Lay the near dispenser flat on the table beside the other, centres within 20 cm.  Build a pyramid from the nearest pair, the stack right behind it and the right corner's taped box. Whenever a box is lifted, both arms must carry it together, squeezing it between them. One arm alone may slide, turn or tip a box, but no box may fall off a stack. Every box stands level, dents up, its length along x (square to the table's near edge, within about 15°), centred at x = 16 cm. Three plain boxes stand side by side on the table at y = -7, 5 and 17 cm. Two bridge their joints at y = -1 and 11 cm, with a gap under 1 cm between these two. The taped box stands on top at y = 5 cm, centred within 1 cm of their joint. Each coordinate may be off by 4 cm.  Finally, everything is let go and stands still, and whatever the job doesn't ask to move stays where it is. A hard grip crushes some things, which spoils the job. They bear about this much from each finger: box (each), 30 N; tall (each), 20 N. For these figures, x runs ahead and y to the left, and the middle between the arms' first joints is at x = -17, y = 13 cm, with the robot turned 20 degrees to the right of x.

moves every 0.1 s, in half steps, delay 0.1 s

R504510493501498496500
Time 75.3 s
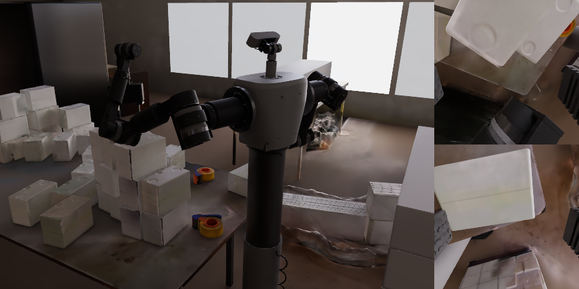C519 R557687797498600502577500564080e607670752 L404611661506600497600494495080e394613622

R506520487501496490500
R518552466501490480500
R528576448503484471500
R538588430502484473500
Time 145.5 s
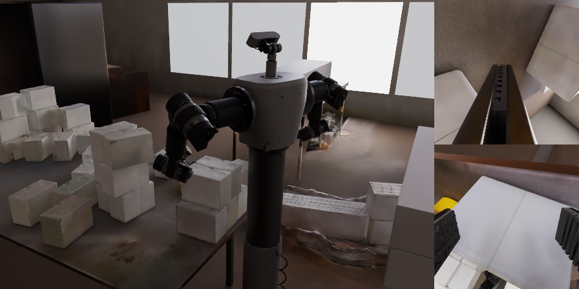C519 R557740830436573477570543442069e627663766 L485739749552575540531439573000e444657638

R487518497 L507516504
R496504499 L506502502
hold
hold
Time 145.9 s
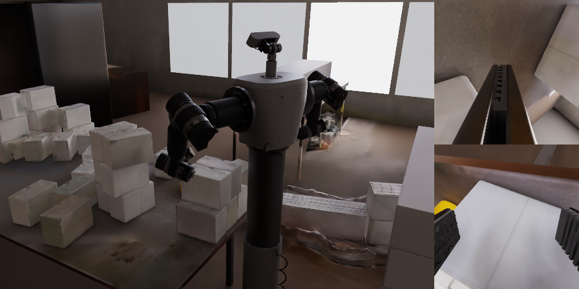C519 R556742830435572477569544442069e624662767 L486742749551577540532441574000e446657639

hold
R491500492499498502500
R483500483497498503500
R474500472496498505500
R467502464496496505500
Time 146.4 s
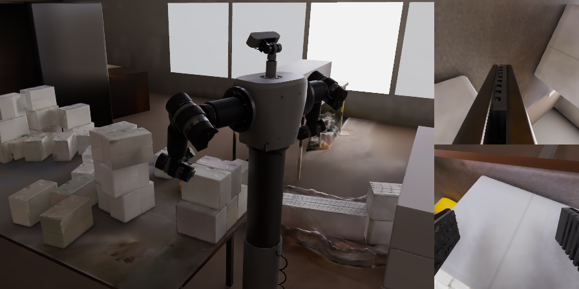C519 R552742827433571476568545442069e623664766 L486742749551577540532441574000e446657639

R459502455499496504500
R455502451503496505500
R448504441505494507500
R445504435505494507500
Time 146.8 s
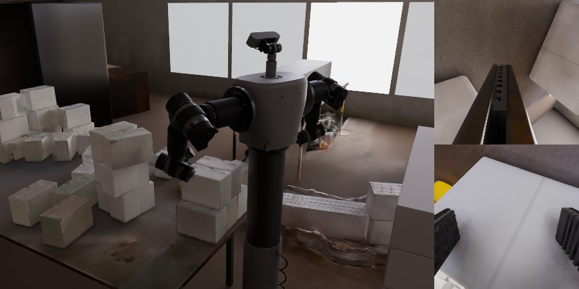C519 R543741819431568476568549445069e622669758 L486742749551577540532441574000e446657639

R443504431505494507493
R446504431505492507493
R455504441505494507473
R460504451503496505475
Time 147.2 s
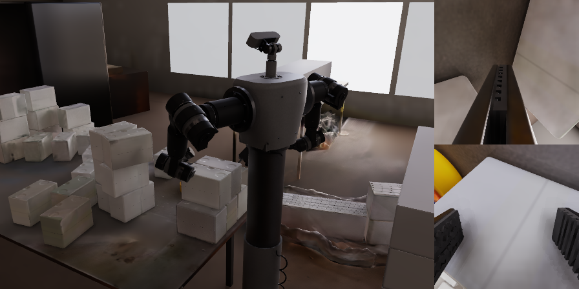C519 R532742806429566475567554450049e620674749 L486742749551577540532441574000e446657639

R482502475502494504480e484508481
R498500496503494503488
R507496516509486502483
R513494524517476501486
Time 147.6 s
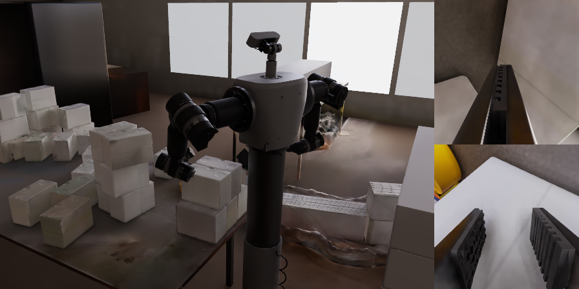C519 R530742803429565472569558458024e618675748 L486742749551577540532441574000e446657639

R515488529521470502486
R512488523522464505489
R509488521523464507486
R506488518523464507490
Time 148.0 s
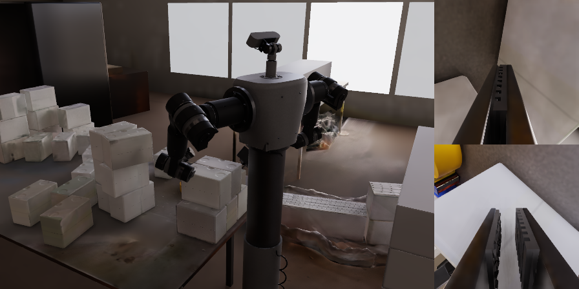C519 R532740808434567466574566487000e616669757 L486742749551577540532441574000e446657639

R502490513519466505500
R501488511516468506500
R499490507510478506500
R499492504507488504500
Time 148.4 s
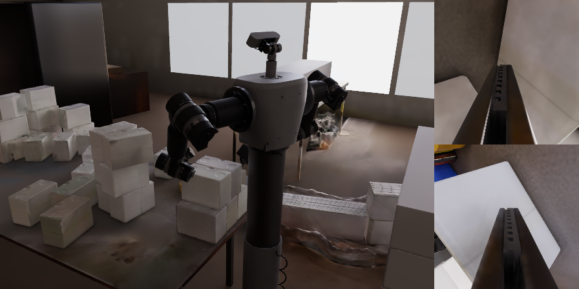C519 R533738809439569460571569512000e614663764 L486742749551577540532441574000e446657639

R499496502503494503500
R500500500
hold
hold
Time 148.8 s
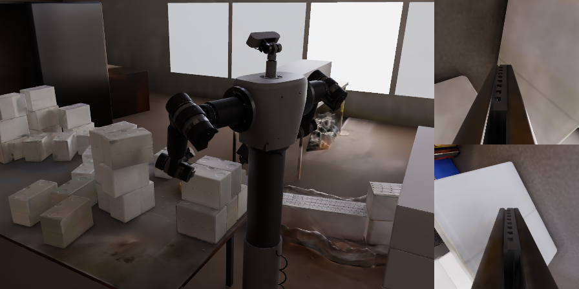C519 R533738809440569460570570515000e613662765 L486742749551577540532441574000e446656639

hold
R493500489502498504500 L509500511
R488498480502498507500 L520498522501498498500
R485498471502498507500 L528494532
R482500469503496505500 L530496533
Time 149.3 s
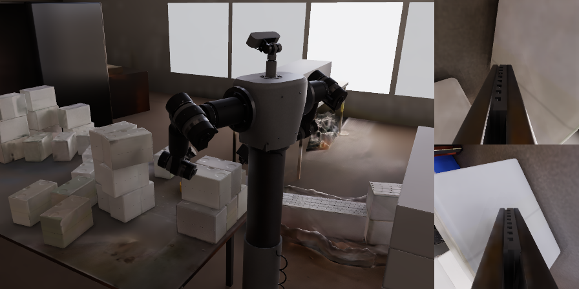C519 R531737807438568460567572518000e614664763 L489742752550576540531440574000e449654643

R487502476 L523494525
R492502485 L514494514500498497500
R495502490 L508498509
R494500492 L506500508
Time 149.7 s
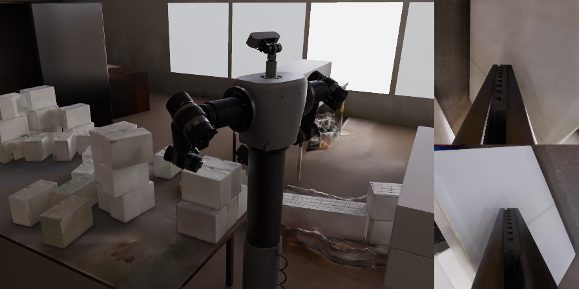C519 R529737803438567460566573519000e614667760 L492742756551576541530440574000e454650648

R495500493 L505498507
R497500495 L505498507
R497500495 L505498507
R497502495 L503498505
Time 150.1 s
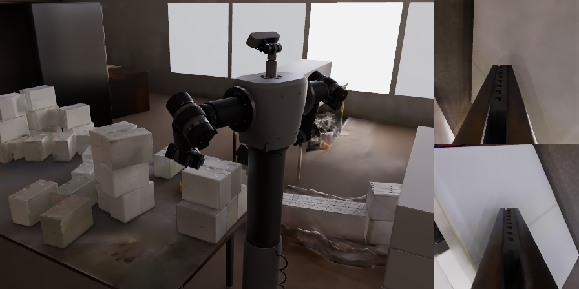C519 R528737803438567461566572519000e614667759 L492743756551577540531441574000e456648650

R497502495 L505498504
R498500496 L503498503
hold
R498502496
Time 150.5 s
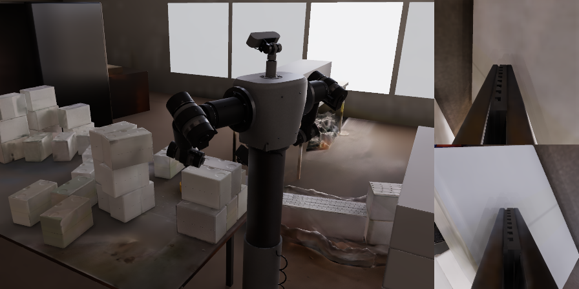C519 R528737803437568461566572519000e615667759 L492743756551577540531441574000e456647651

R498502496
R498500496 L503498503
R497500497 L503498503
R498500496
R498500496
R498500496
R498502496
R498502496
R498500496
R498494496 L502492501
R500490497 L502488501
R501486496 L502484501
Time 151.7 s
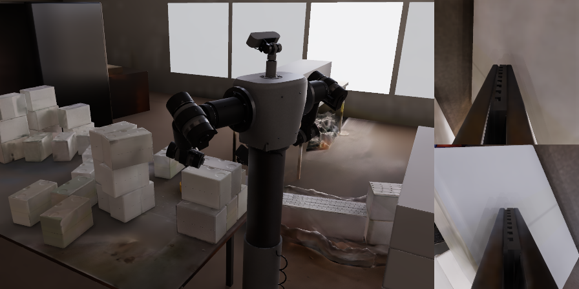C519 R528736803438568461566572519000e615668758 L492742756550577540531441575000e455648650

R503484497 L504480501502502501500
R510468495502498504500 L507464504503506503500
R516452493503498505500 L509448508505508504500
R540434487508494512500 L516426516509516511500
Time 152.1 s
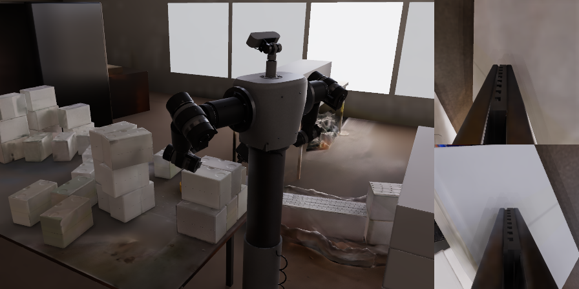C519 R530729803436567461565574520000e621670756 L493735757550577539535441573000e452649648

R556418480511490517500 L522410521516522516500
R571410468519486521500 L525394526523530519500e492494501
R573404460522482527500 L526386528528536523500e499490507
R563402451524478531500 L518378528532538521500
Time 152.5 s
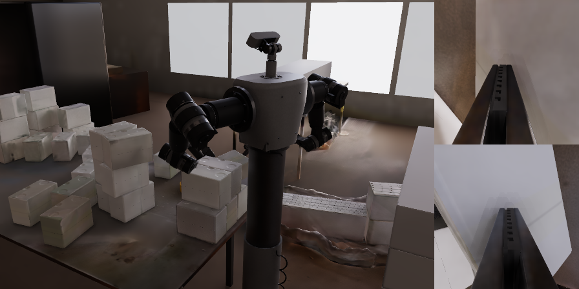C519 R542708797429560462548580536000e634674750 L497716761547579540558439554000e447648647

R551404446525476532500e548520459 L505378525534538521500
R518394439525474539500e517520462 L477374518537536518500
R488390437524474543500 L458374509538534517500e455494483
R460400432524478543500 L439382498537526513500e452504470
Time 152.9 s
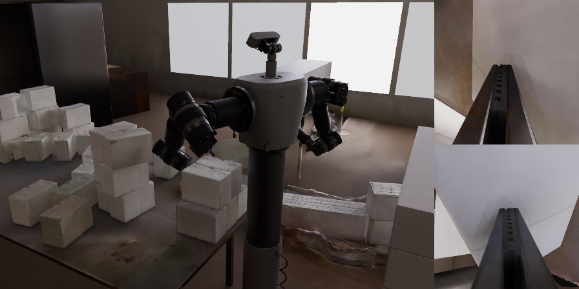C519 R547686784422546457516580557000e640678743 L492690765547575547579440516000e438644646

R442398433524480546500 L435384490535524508500
R430406428525482548500 L425396481535520508500
R424410426527482549500 L422402478536518507500
R431424426527484549500 L429418469537516505500
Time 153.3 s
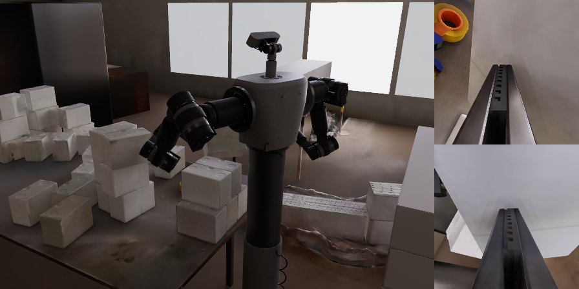C519 R534666770416527452480567572000e633682735 L477667762551564557583445487000e426645638

R440434428528488550500e434518442 L439430464536514504500e458528438
R453450429528490550500e443518431 L457448458534512503500e473538436
R464458431528490550500 L472458458534510500500
R477472428527490549500 L484472450533510499500
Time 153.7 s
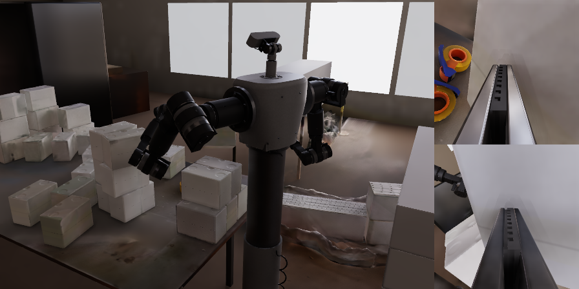C519 R525655755415506448453535581000e623685723 L467654755556548568582455464000e418650625

R484482426528492547500 L491480448531510497500
R490488419527494549500 L498488443530512499500
R497490414527496549500 L502492439528514498500
R502494402525498548500 L504492433524518497500
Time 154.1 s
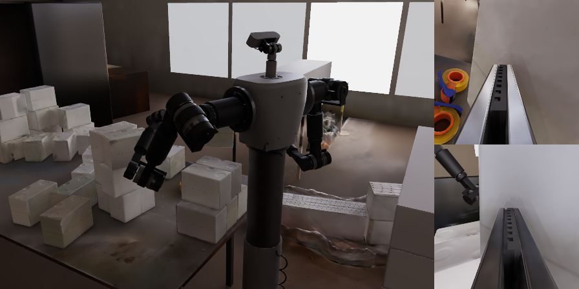C519 R524651739419487443443496582000e619687707 L466649744562530572578467447000e416657611

R502494389526498550500e482498388 L504494424522520495500
R498494378524502546500e485490378 L503492422518522497500
R492490370519506545500 L502492418514524496500
R489492368517506538500 L499492421511526496500
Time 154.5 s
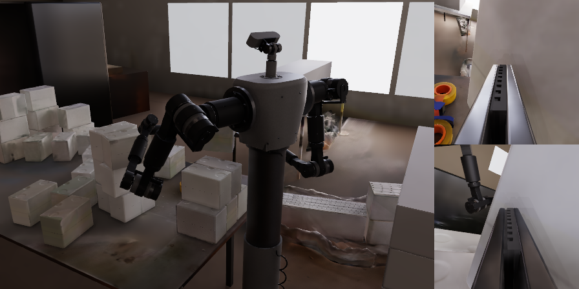C519 R524650713427471439452459577000e618685685 L466646727574519564567475430000e414661600

R484492366516508534500 L499492418507528495500
R482494367513508532500e537472400 L500494419505528497500
R477496369511510527500e550472416 L500496419505528497500
R481510382512508520500 L502506429503524497500
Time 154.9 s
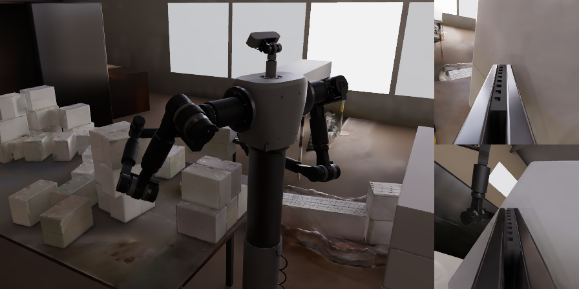C519 R520648684431461438469439573000e622680664 L466645710587514548550478416000e412661595

R484516398509506518500 L503514440498522499500
R486520439502504510500e533494486 L503522463498514499500
R492522472499502504500e538508517 L501524483500506500500
R500520487 L502516491
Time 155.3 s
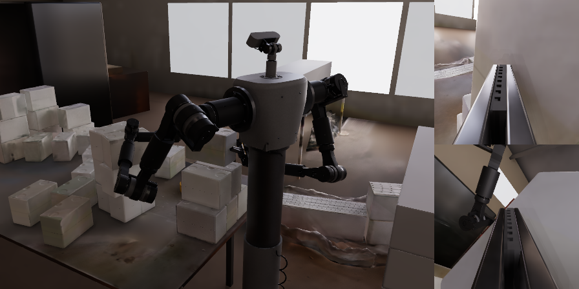C519 R517653670433458439477434571000e628677657 L467649702591513538541478411000e411661592

R498506499 L503504497
hold
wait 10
R500514503501500498500 L504512498
R503526503 L505526497501500498500
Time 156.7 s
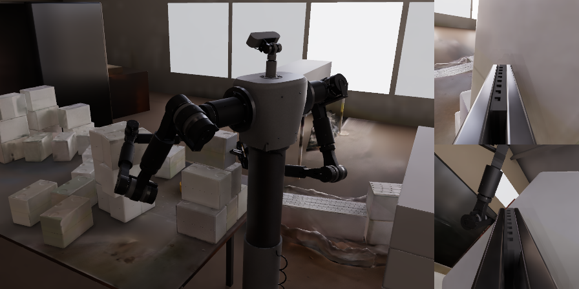C519 R517654670433458438477433571000e631678659 L467650702591513538540478411000e412662592

R503532503503500497500 L505532497503500497500
R502532504e524512531 L507532498
R503524503e525512532 L503524500
R507520498503498500500 L500516500501500498500
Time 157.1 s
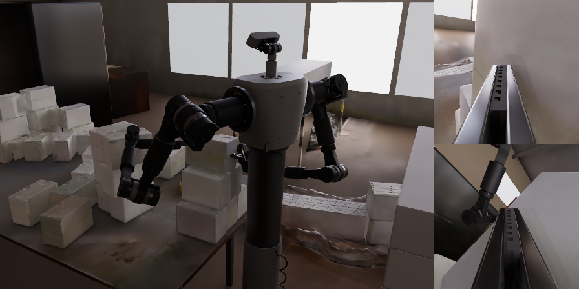C519 R518660670433460438476433570000e633679661 L467657701592512538540479411000e415664591

R512510495 L490508505
R518504491 L482502509
R542506509501500498514 L458490504500500500514
R565508529501500498506 L434480497500500500506
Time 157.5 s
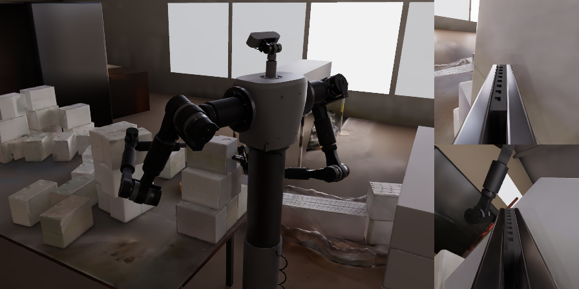C519 R522661671433460438477432570007e638680664 L465657701592510537538478410007e414663591

R574514549501500498529 L424472485500498500529
R576516564500500500530 L417466474500498500530
R557514556501500498529e523504517 L436474477502498501529
R537512539501500498512e506502505 L456482484500498503512
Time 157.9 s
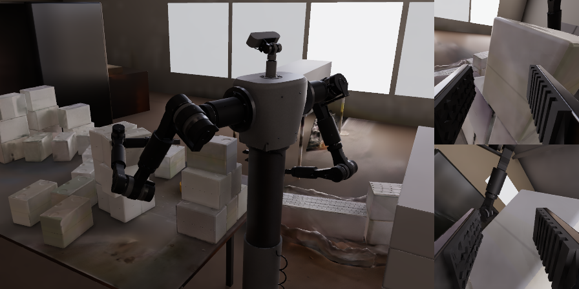C519 R538664683433460438476432569046e646681668 L449651697592510538539479410046e409659590

R516504521 L479492490
R503502505 L493498499
hold
hold
